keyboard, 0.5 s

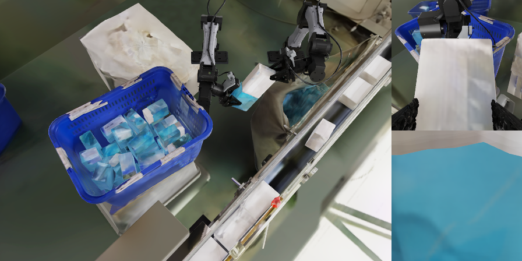R 204 1211 790, 90 42 -11, -4 -19 -98, 67. L 326 1056 813, -93 38 -2, 5 20 98, 55. Camera 1303, 0 89 46, 100 0 0

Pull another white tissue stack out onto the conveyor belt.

R> x41 L> d1 f1 x41
